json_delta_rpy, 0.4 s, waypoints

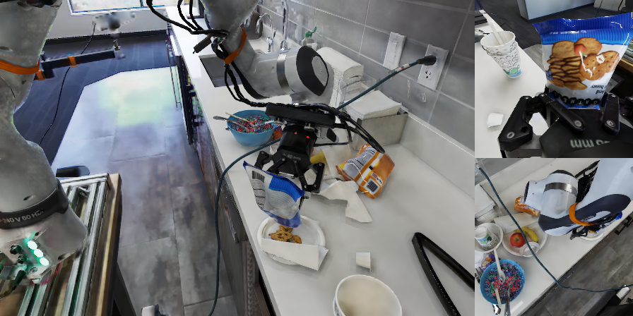R 473 -92 130, -52 -69 -51, -79 61 -2, 80. Camera 299 -532 564, 17 81 -56, 97 -23 -3

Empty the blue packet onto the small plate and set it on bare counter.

{"arm": {"position": {"x": 15.5, "y": 52.9, "z": 38.8}, "rotation": {"roll": 1.6, "pitch": -2.8, "yaw": 4.2}, "grip": 0.44}}
